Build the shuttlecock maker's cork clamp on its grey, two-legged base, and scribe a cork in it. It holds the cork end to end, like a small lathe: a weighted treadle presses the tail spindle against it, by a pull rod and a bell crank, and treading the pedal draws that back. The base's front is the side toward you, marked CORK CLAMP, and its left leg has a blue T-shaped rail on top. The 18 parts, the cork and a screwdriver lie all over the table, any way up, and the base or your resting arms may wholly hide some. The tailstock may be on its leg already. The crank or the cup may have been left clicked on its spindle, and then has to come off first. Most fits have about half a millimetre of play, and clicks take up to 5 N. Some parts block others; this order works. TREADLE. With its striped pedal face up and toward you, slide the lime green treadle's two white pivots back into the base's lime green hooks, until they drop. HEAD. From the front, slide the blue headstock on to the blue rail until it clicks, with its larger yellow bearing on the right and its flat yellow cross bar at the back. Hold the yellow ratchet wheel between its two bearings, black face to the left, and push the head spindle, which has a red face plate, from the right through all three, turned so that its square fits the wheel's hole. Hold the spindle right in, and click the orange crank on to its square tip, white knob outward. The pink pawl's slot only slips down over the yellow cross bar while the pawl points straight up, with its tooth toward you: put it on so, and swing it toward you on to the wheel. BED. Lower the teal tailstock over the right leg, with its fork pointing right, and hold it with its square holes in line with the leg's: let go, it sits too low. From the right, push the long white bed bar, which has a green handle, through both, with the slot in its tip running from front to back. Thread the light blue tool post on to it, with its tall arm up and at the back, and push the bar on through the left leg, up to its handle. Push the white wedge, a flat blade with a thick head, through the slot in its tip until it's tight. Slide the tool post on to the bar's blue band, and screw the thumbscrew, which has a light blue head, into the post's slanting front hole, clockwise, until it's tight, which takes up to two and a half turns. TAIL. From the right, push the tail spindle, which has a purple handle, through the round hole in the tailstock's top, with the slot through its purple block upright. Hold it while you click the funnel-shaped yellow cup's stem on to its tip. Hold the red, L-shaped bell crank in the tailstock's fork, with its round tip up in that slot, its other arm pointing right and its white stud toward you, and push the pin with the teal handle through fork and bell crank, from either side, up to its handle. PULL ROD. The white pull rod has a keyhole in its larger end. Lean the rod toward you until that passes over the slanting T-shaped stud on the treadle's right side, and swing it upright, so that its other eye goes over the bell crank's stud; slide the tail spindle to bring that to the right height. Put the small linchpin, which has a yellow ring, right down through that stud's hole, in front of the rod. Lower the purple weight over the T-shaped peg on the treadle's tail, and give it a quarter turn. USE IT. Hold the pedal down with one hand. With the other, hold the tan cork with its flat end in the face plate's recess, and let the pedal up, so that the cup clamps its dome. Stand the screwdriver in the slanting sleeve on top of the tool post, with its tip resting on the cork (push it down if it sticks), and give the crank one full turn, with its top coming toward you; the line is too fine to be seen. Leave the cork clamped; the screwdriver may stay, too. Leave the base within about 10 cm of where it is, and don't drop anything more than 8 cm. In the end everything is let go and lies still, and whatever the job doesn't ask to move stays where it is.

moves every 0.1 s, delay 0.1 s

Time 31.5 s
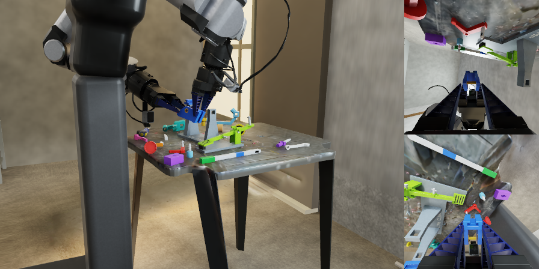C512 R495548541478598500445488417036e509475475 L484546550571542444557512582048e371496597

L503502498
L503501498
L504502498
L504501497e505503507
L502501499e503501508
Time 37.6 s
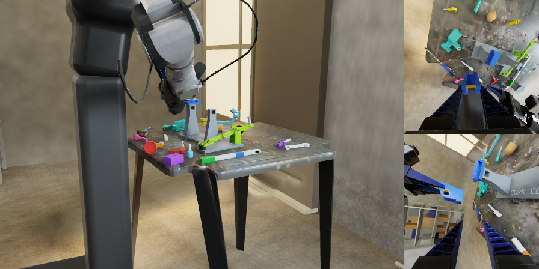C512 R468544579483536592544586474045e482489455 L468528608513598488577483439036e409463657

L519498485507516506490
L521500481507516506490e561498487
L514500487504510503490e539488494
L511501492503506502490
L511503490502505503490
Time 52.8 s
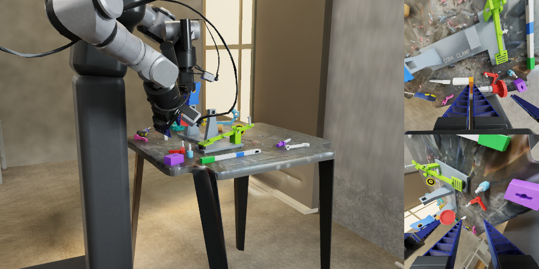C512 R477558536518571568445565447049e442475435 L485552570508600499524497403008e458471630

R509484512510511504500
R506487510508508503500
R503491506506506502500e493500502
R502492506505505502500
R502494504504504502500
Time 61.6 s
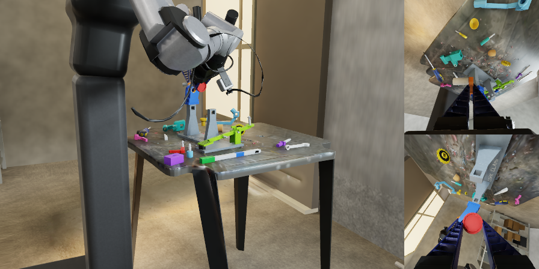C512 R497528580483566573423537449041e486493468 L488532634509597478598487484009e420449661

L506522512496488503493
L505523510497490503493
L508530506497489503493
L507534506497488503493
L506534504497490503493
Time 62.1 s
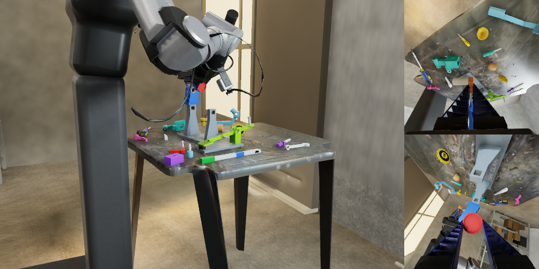C512 R497528580483566573423537449041e486493468 L492545638509596473600492504009e423459658

L505536501497491503493
L505534498498492503493
L503523500499495502493
L503519499499496501493
L503518498500497501493
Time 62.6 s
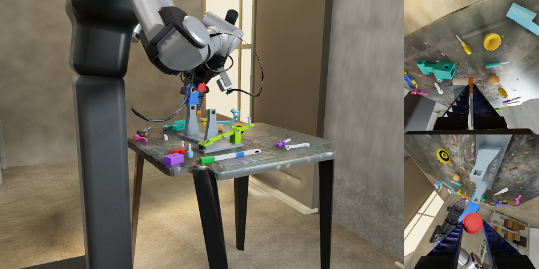C512 R497528580483566573423537449041e486493468 L495562637509595470598497519009e429469652

L502517497500498501493
L501513499500498501493
L502510499500498501493
L502509499
L502507500500499500493
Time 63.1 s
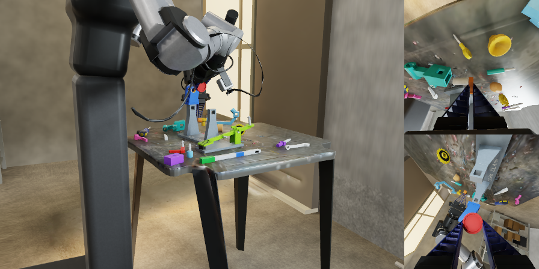C512 R497528580483566573423537449041e486493468 L496569636509595469597499523009e432473649

L501506501
L501505500500498500493
L501505499
L500506500
L500505500
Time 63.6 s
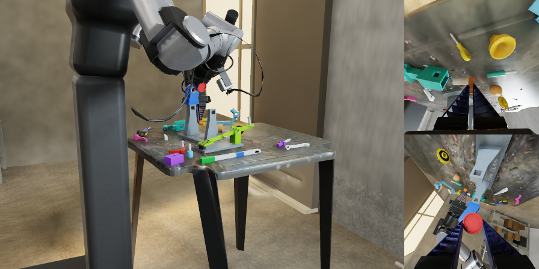C512 R497528580483566573423537449041e486493468 L496572635510595469597498525009e433474647

L499502501
hold
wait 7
L500503500
L500507500
L500506500
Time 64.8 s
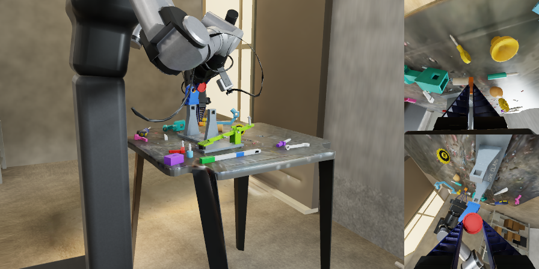C512 R497528580483566573423537449041e486493468 L496573635509595469597498525009e434475647

L500504500
L501505500
L501505499
L501505500
L501505500
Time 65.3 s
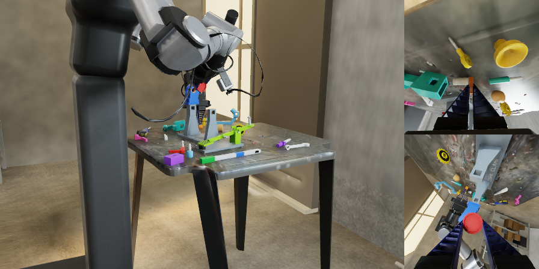C512 R497528580483566573423537449041e486493468 L496576635509595469597499525009e435477645

L501504500
L501502500
hold
L502500499500500501514
L502500499500500501512
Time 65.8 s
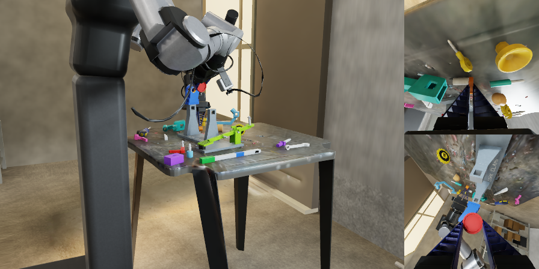C512 R497528580483566573423537449041e486493468 L496578635509595469597499525010e435477644

L501500499500500500509
hold
hold
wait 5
R493500492 L499489504
R486500485 L498478507
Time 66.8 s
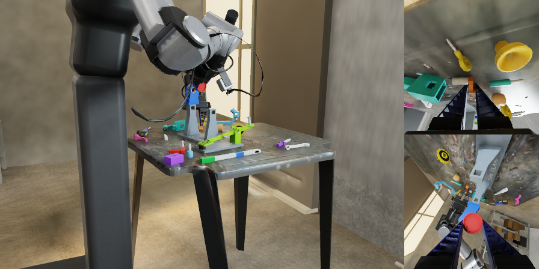C512 R496528580483566573423537448041e485493467 L496577635508595469597499525019e436477644

R480501478 L500471508500498500500
R477500475 L501470504500496500500
R483500482 L501479503
R493500493 L507480495500492500506
L514475489500484501506
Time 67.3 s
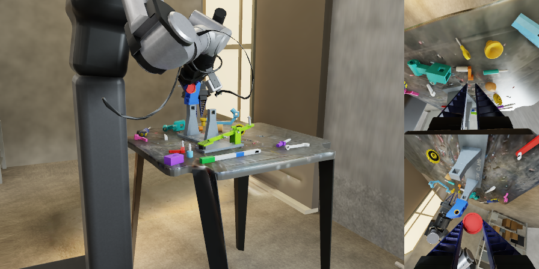C512 R487528571483566573423537448041e478492458 L496564638510595471595500532020e431470651

L521475484501484499506
L524479480501484499500
L515488485501491499500
L516491485501492499500
L520491481500486500500
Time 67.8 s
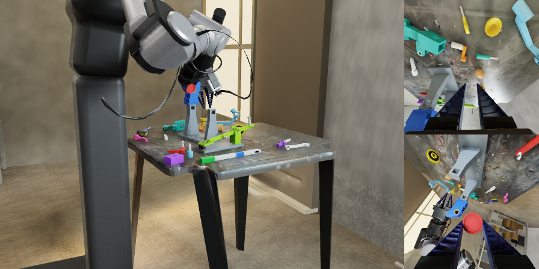C512 R487528571483566573423537448041e478492457 L505555631517596476583500556027e431467652

L518491482500491499500e507506495
L517494483500491499500e508507493
L522494479499485500500
L518494481499491499500
L518496482500491499500
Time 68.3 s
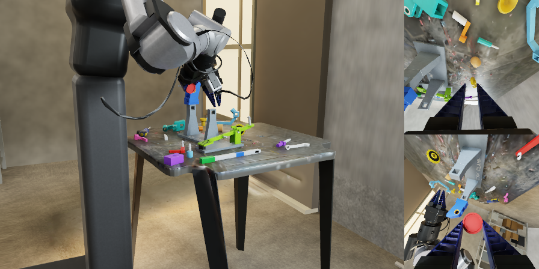C512 R487528571483566573423537448041e478492457 L515552623522596481568500573027e435469650

L523499480500485499500
L518497479499491499500
L516501484499491499500
L518504485500488499500
L518504482499490499500
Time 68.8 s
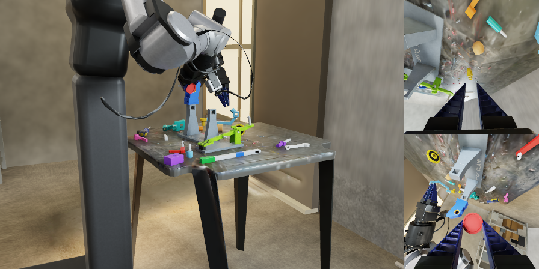C512 R487528571483566573423537448041e478492457 L525551614527595486550499587027e442472644

L514506489499492499500
L510508493499493499500e505511488
L506509495500495500500e503510490
L505507495499495500500
L505505497499496500500
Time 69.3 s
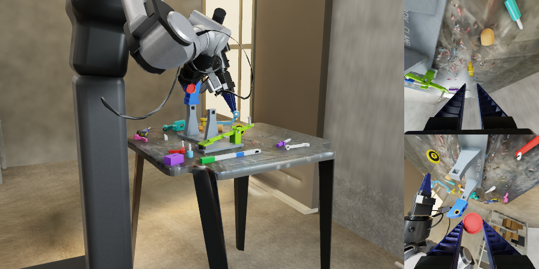C512 R487528571483566573423537448041e478492457 L531554609530595488538499593027e446476638

L504505497
L504504498500498499500
L504503498500497499500
L502504497
L502505497500498500500
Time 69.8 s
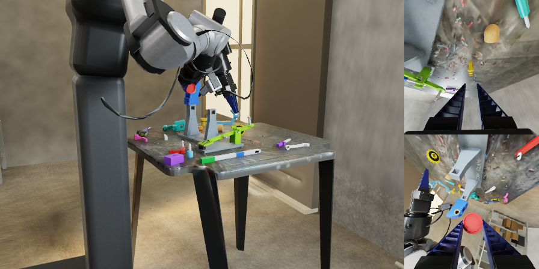C512 R487528571483566573423537448041e478492457 L533556607532594489533500594027e447477636

L501503499
hold
hold
hold
L493501513
L487501527500500501500
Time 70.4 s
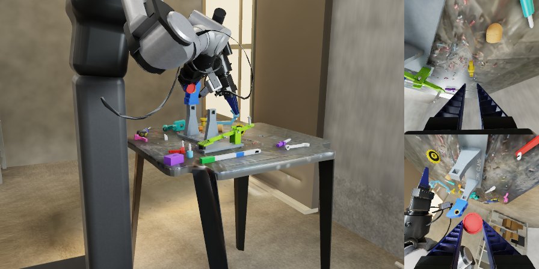C512 R487528571483566573423537448041e478492457 L533557608532594490532499595027e447478636

L489502524
L489503521501499503500
L484507525501500505500
L486507525501499504500
L495510501501499504500
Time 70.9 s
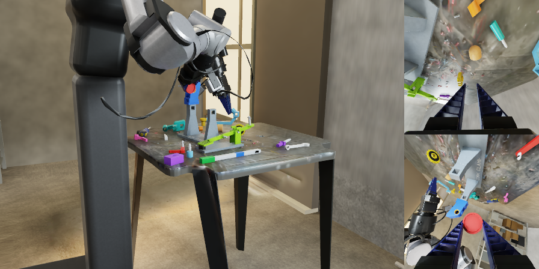C512 R487528571483566573423537448041e478492457 L527559621527596492532499595027e444476640

L502512482501500505500
L505510478501501505500
L505506486502500503500e512506484
L506503488e508506487
L505502487
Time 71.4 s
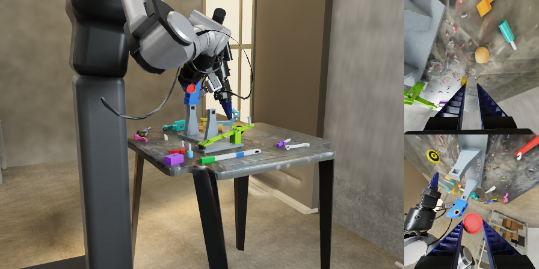C512 R487528571483566573423537448041e478492457 L528564614521598494531499595027e449478634

L504501492
L503501493
L502501494
L502501494
L503500495500500501500
